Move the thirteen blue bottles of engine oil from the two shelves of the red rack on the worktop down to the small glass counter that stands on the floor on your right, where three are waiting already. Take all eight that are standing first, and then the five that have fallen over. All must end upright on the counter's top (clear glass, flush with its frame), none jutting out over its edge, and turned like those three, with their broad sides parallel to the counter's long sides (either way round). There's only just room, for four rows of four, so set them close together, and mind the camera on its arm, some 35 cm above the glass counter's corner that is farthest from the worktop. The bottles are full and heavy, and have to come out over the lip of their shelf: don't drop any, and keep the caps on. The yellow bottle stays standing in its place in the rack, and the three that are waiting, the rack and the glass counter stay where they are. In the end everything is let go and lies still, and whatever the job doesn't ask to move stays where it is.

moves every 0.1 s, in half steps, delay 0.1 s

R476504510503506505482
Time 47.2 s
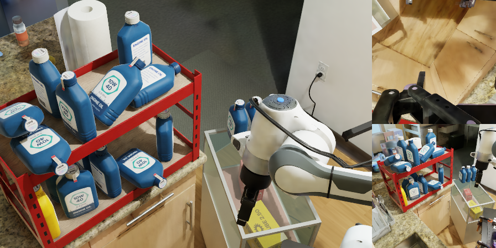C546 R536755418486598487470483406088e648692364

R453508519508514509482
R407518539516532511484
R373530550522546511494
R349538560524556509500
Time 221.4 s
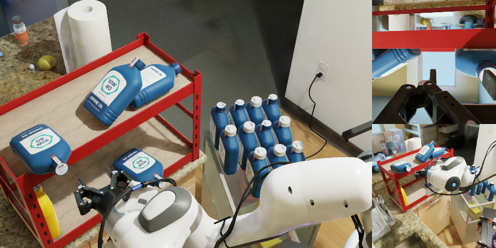C546 R442723425448526582415499447063e590675372

R421488479502482499500
R443500489501488498500
R460506494501492498500
R466508496499494498500
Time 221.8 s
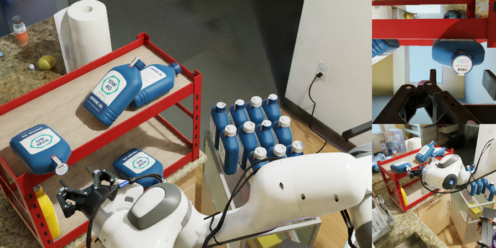C546 R434719422442525578420500440063e586676374

R470508495
R470508497
R473508498
R481506501
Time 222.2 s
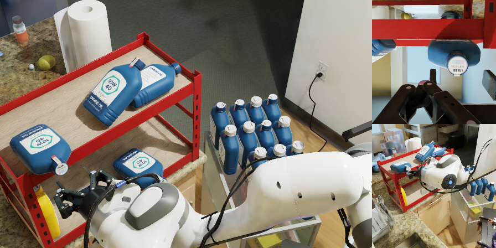C546 R432720421441525577421500439063e585676375

R489504501
hold
hold
R506496502
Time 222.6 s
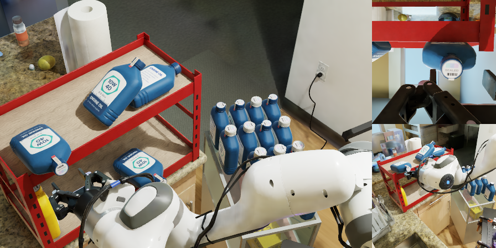C546 R429721421441526576421500438063e583676376

R506496502
R506498502
R506498500
R506498500
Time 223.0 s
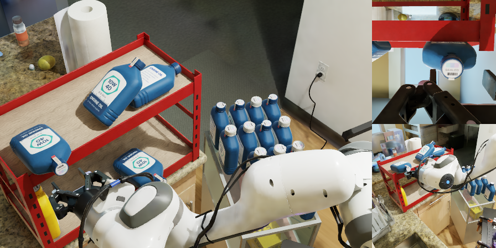C546 R429720421441526576421500438063e583676376

R506498500
R506498500
R506498500
R506500500
R506502500
R504502499
R504504499
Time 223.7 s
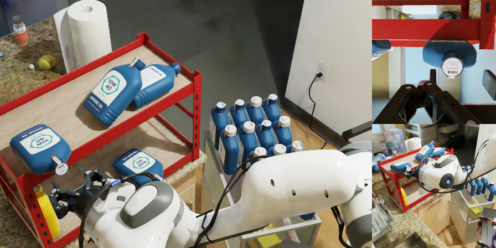C546 R430720421440526576421500438063e583676376

R504502501
hold
hold
hold
